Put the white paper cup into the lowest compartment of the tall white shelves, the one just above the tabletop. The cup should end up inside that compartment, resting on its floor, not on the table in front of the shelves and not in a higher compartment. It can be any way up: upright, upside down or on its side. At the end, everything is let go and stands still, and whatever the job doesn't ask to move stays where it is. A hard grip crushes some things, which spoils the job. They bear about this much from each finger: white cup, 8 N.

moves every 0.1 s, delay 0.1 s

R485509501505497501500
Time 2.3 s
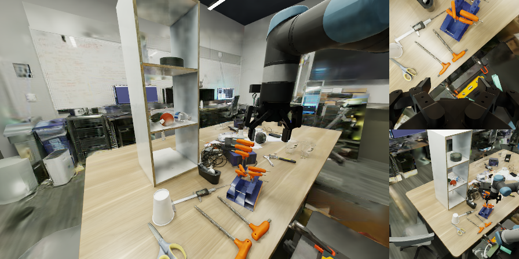C517 R553538334500600499600500492085

R469519502509494502500
R446533504516489504500
R428545504521485505500
R414553504525482507500
R406558504527481507500
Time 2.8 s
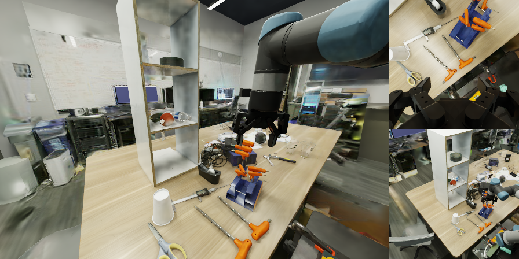C517 R539545336496599513600503502085

R402560503528480508500
R401561502528480508500
R401561501528480508500
R401562500528480507500
R401562500529479507500
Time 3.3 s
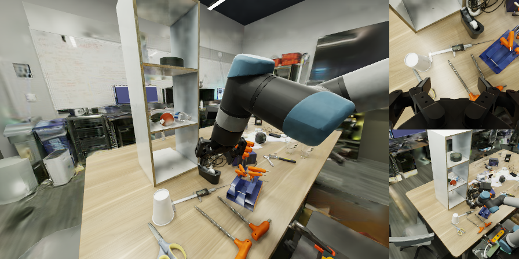C517 R509563339483590540597507524085

R401562500529479507500
R403561500529480507500
R405561500528480507500
R418553499524483506500
R431545499520486505500
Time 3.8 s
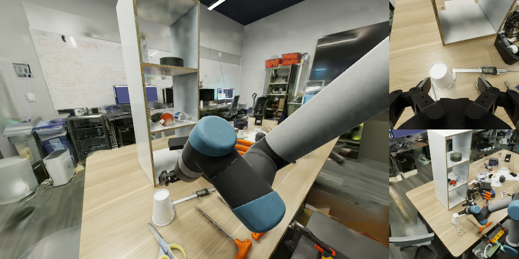C517 R480580341466573560589504546085

R454532498514490503500
R472521498509494502500
R485513498505496501500
R493507499
R497504499
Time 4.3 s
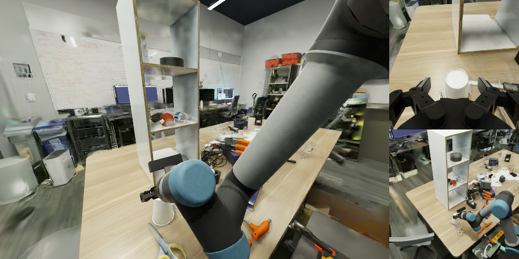C517 R468587341459564565585500553085

R499503499
R500502499
hold
hold
hold
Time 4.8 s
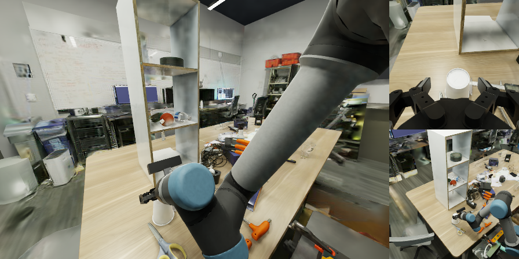C517 R468588340459564565584500554085

hold
R498512508
R495523517
R493534525499501500500
R491540531
R492536528499501500479
R493531523500501500479
R495524517500501500479
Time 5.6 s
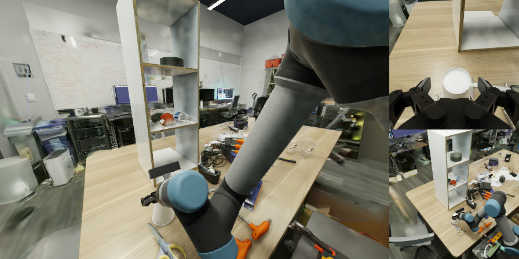C517 R466598347459565564584500554085

R496520513
R497514509500500500491
R498509507
R499505505
R500502504
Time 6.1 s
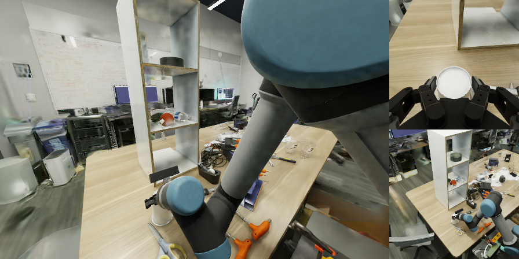C517 R465603350459565564584500554064

R500500503
R500499502
hold
hold
hold
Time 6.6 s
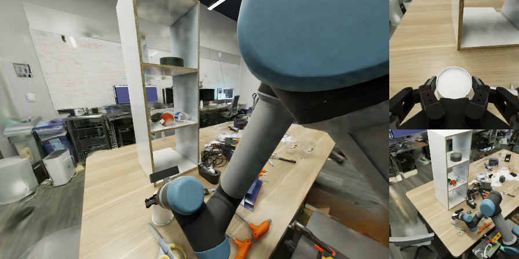C517 R465603350459565564584500554064

hold
R500501500
R500502500
R500503500
R500504500
R500504500
R500504500
R500505500
R500505500
R500505500
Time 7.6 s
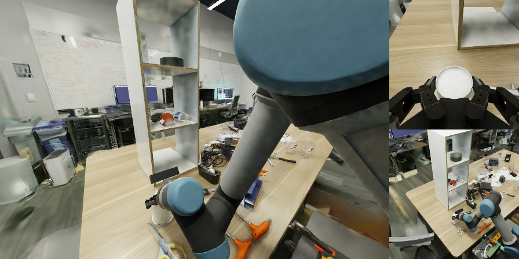C517 R464604350459565564584500554064

R500500500
R500500500
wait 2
R503484505
R506468511
R517463530
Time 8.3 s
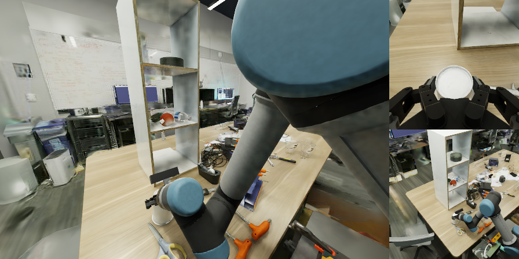C517 R465603351459565564584500554064

R528463548
R538472564
R544482575
R547489581
R549493583501501500500
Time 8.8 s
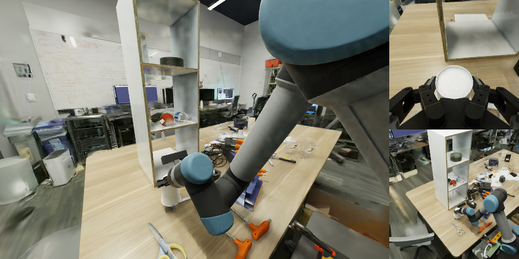C517 R474595368459565564585500553064

R544495575
R539496566
R527497546
R518499529
R510500516
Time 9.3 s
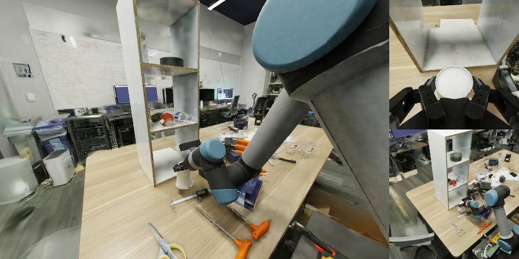C517 R485593388460564565585500553064

R505501507
R502501503
R500502501
hold
hold
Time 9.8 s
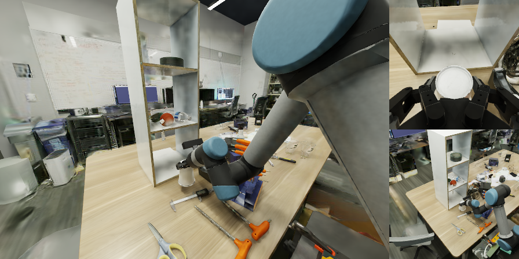C517 R487593390460564565585500553064

hold
hold
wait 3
R491501516
R482503532
R470506553
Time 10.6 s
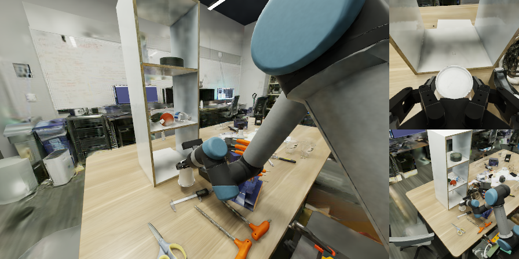C517 R486594391460564565585500553064

R461508570
R453510580
R448511586
R447511584
R448511580
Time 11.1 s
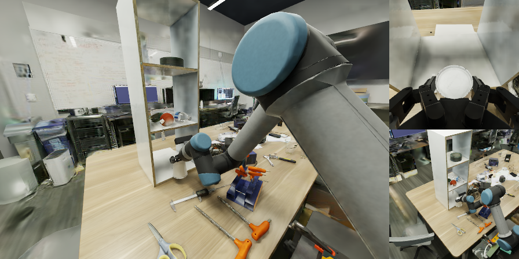C517 R472596413460564565585500553064

R454511568
R460511556
R471511539
R480512526
R488509515
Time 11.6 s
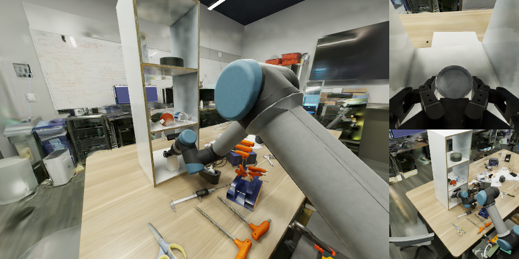C517 R460600431460564565585500553064

R493506508
R497504504
R498502502
R499502500
hold
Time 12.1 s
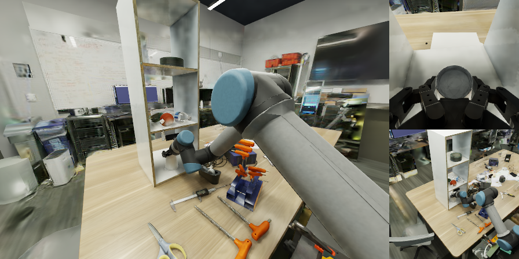C517 R459601433460564565585500553064

hold
hold
R500501499499500500521
R500501499499500500521
R500501499499500500521
R501501498500499500521
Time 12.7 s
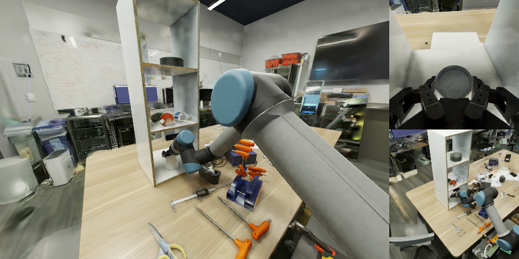C517 R459601433460565565585500553075

R509498486500499500509
R517496474
R527491459
R534485449
R539478441
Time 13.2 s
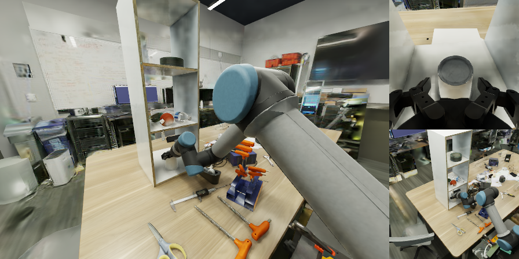C517 R463602426460565564585500553085

R542473436
R539473441
R535474448
R525479463
R516484477
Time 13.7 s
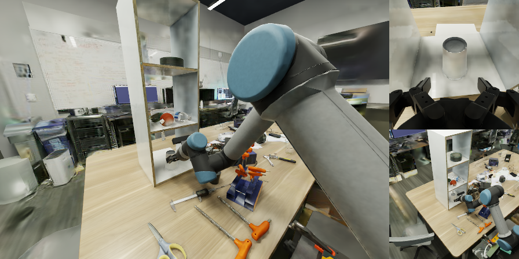C517 R474596409460565564585500553085

R509488487
R505491494
R503492498
R501493499
R501493500
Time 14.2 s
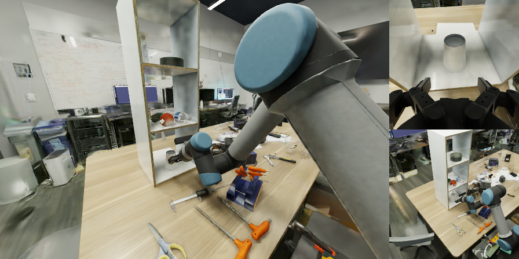C517 R476595405460565564585500553085

R501495501
R500497501
hold
hold
hold
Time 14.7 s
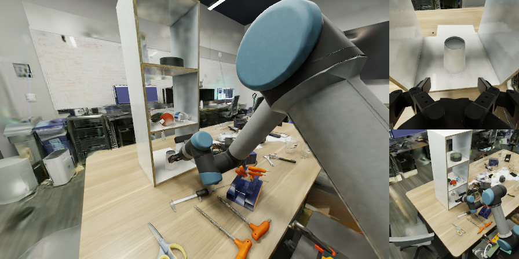C517 R476593405459564565585500553085

hold
hold
hold
hold
hold
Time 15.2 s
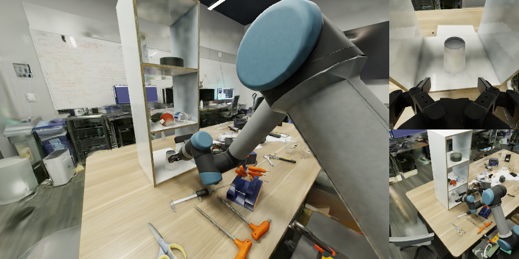C517 R476593405459564565585500553085

hold
R501502500
R501502500
hold
hold
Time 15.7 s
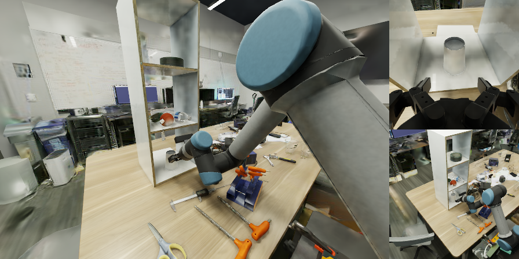C517 R476593406459564565585500553085

hold
hold
hold
hold
hold
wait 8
done
